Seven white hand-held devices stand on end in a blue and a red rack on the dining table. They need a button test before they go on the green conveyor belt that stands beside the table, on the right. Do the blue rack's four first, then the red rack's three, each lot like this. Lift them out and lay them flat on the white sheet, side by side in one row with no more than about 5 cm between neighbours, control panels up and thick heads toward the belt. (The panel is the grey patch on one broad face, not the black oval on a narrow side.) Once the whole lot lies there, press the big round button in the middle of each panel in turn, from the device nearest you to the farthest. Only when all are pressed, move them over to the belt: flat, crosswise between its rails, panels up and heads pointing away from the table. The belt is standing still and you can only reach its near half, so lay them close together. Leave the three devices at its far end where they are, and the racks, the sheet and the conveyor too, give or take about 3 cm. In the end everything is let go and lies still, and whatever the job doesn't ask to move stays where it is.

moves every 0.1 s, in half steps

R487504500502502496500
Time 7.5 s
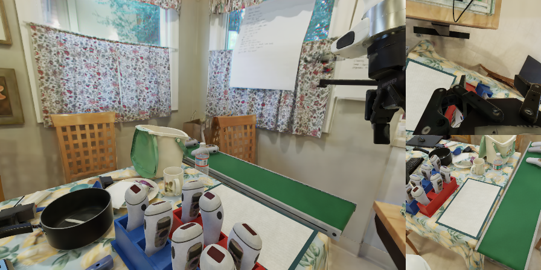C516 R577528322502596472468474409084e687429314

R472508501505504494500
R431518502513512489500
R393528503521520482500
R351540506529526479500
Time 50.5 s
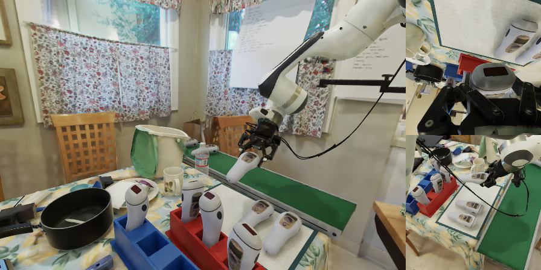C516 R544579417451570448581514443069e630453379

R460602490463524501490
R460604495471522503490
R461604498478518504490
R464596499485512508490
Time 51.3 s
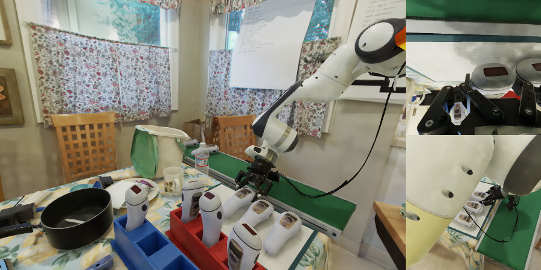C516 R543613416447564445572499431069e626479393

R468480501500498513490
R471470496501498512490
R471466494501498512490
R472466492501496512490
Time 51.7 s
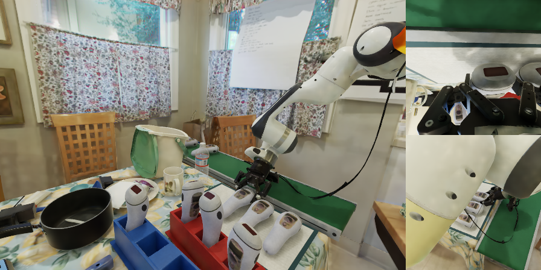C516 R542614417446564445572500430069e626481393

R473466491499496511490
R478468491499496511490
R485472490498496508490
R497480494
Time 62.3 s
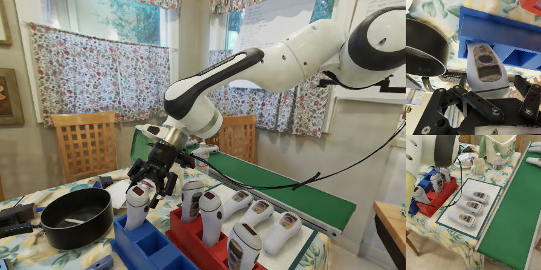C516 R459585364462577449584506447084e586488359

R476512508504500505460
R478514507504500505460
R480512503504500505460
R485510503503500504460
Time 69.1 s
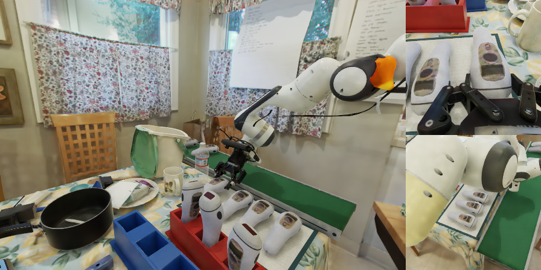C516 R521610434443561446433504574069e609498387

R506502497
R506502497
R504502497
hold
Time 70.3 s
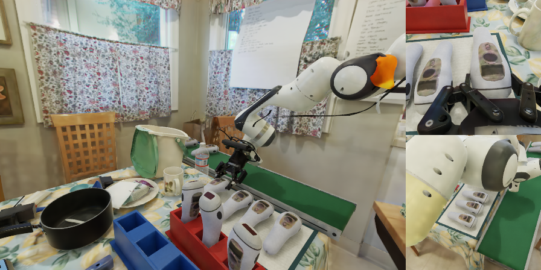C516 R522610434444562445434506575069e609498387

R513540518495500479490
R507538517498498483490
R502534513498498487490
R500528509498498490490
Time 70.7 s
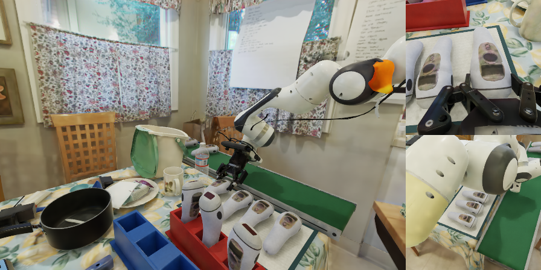C516 R524613435446564445436511576069e609500387

R498522508499496493490
R499520506501496494515
R497518505501496494515
R497518505501496494515
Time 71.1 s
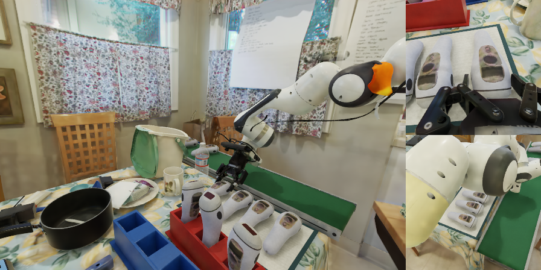C516 R524614435447564444435513575078e609502387

R496516507503496495510
R494512511
R492504511
R490498511
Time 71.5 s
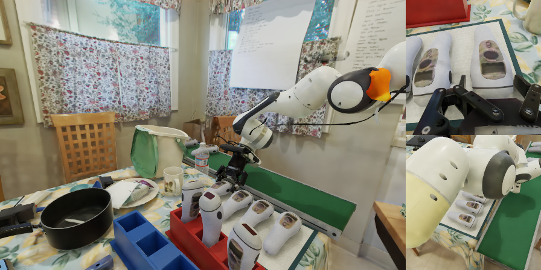C516 R524616436450565444435514574084e608505387

R494494508
R498494504
R502496501
R503498499
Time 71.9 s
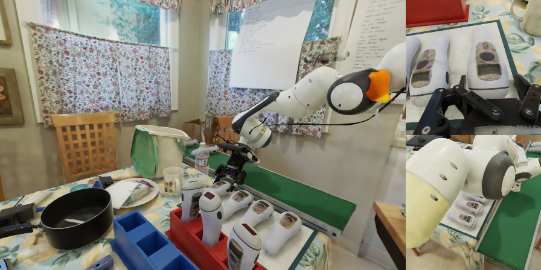C516 R523616437450566444434513574084e608506387

R504498497
R516484508
R528470519
R527458518
R519448515
R511424506
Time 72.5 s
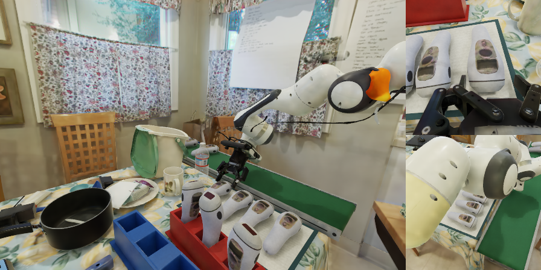C516 R526612440450566445434513574084e609504388

R507406495
R519400476498500495500
R534400457499498488500
R559424420503494477500
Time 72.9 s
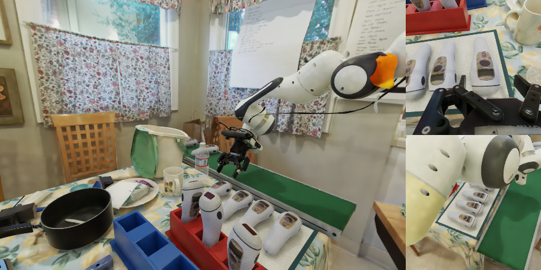C516 R527601440452568444434514574084e609493386

R579446388507490465500
R600464356513486457460
R614474338522486453460
R624476328529488454460
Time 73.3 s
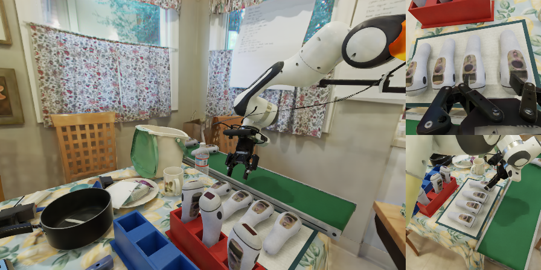C516 R538598425472579446432523569067e605474376

R631472322533488459460
R635470320536490465460
R639468320541492469460
R639468324546492477460
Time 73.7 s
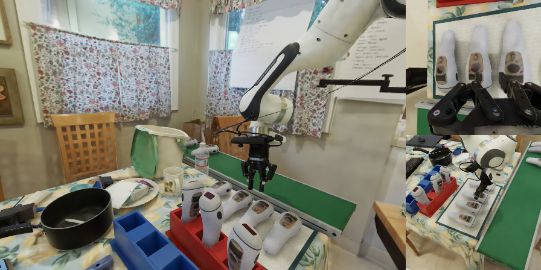C516 R553597404493592461433524570032e604454356

R636468330549492483463
R620468353553492489472
R603468376552492496481
R575480413545494501490
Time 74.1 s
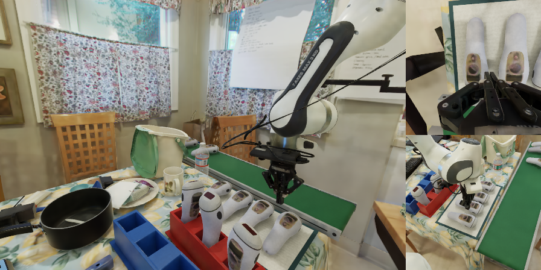C516 R566596386502599487432511572001e610440339

R553494442537496503500
R536506469523496503500
R527516487512498502500
R520510497507498504500
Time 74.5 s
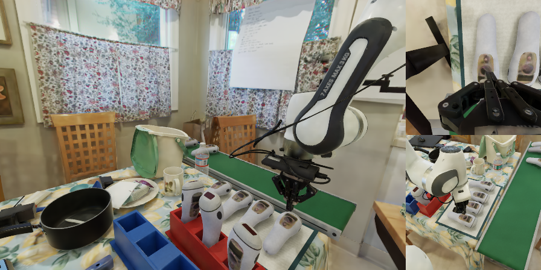C516 R570597381502600498431502572000e611437334

R514508498
R512504495
R510502494
R509502491
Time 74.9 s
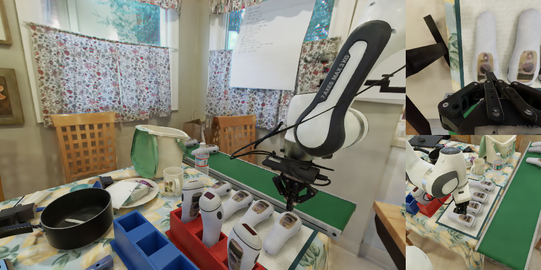C516 R571597381501600500431501572000e611438334

R509502491
R509500491
R507498495
R504496497
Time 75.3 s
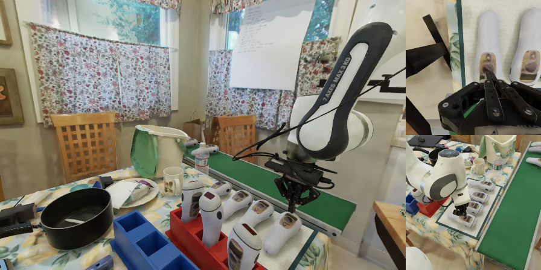C516 R572598381501600501431500572000e611438334

R501494498
R498494499
R496494498
R497494496
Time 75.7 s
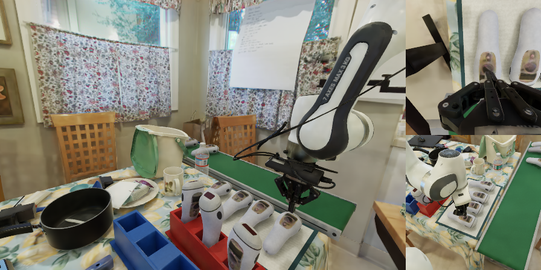C516 R572598381500600501430500572000e611438335

R499496497
hold
hold
hold
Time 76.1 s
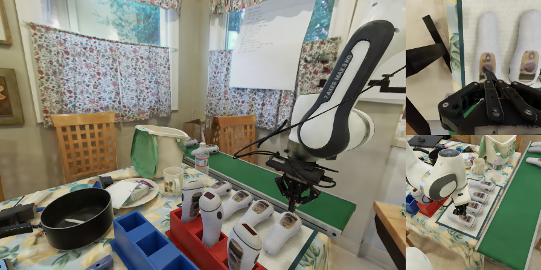C516 R572597380499600500430499572000e612437335

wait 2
R500510500
R501520503
R501532503
R501540507
R499548511
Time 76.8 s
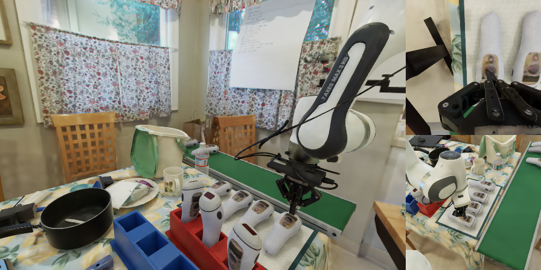C516 R573599379499600499430500572000e611438336

R497552514
R495550513
R496550512
R496542512
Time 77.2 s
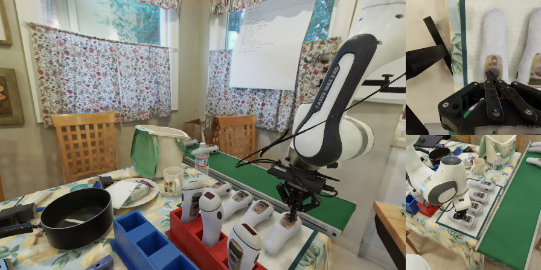C516 R573604379499600499430500572000e608441338

R496536512
R494528512
R492522511
R492518511
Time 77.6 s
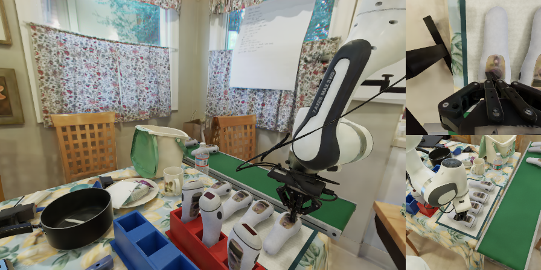C516 R574606379499600499430500572000e607442339

R492518511
R492518511
R493518510
R496516507
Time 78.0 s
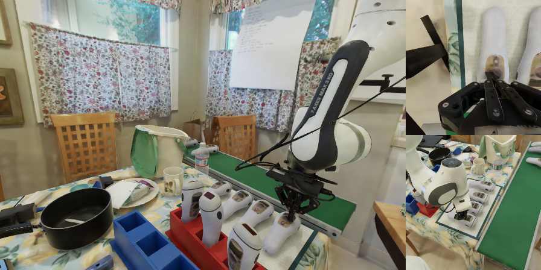C516 R572606380498600500430499572000e606443340

R501518503
R504518500
R506518497
R509518496
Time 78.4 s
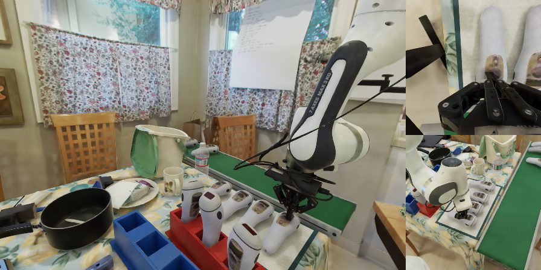C516 R572606381498600501430498572000e606443340

R510518494
R510518494
R510492494
R510466494
R496456507
R480448517
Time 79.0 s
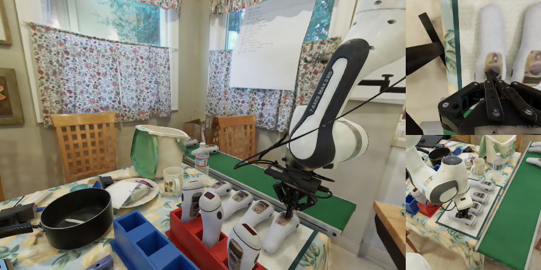C516 R571604383499600502430498571000e606442338

R461454527
R450462535
R447474542
R446484547496502495500
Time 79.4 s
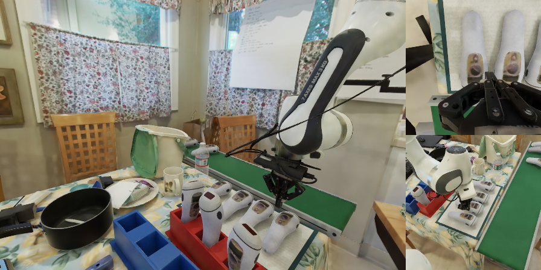C516 R564599389497600501429498571000e606442337

R447498549498502495500
R448508552499502493500
R462522543500502491500
R473530534500504491500
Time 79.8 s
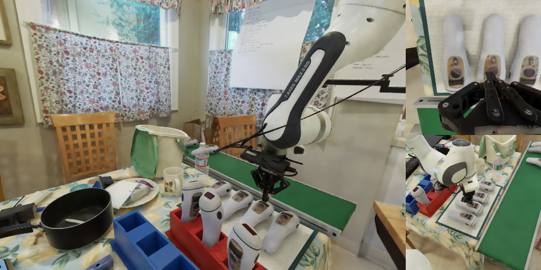C516 R555599395497600500429498571000e603445338

R491536522500504491500
R500538513499504493500
R503536504498504495500
R504532497
